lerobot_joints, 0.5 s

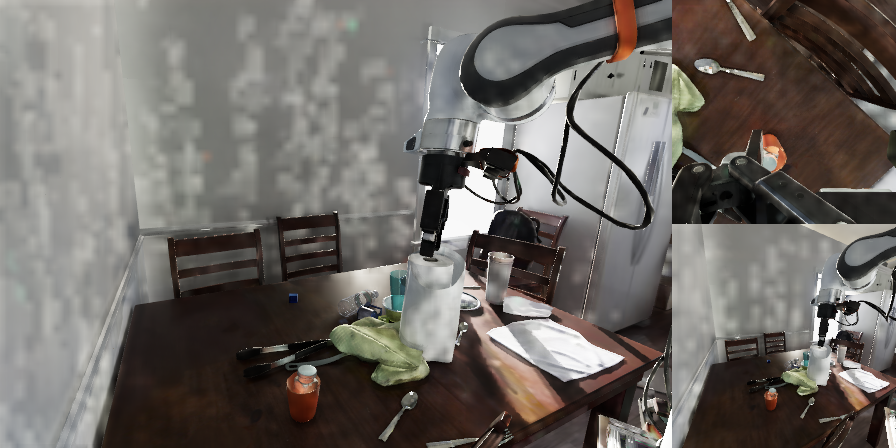R joints 5 -33 -3 -137 8 106 -14, 385 47 421, 0 16 -99, -25 96 15, 88. Camera 185 571 588, 60 -77 -22, -79 -62 3
{"j1.pos": 5.0, "j2.pos": -32.9, "j3.pos": -3.4, "j4.pos": -136.9, "j5.pos": 7.9, "j6.pos": 105.7, "j7.pos": -13.8, "grip.pos": 100}

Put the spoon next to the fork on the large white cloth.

{"j1.pos": 6.3, "j2.pos": -26.5, "j3.pos": -5.3, "j4.pos": -142.9, "j5.pos": 5.0, "j6.pos": 116.3, "j7.pos": -27.9, "grip.pos": 41}
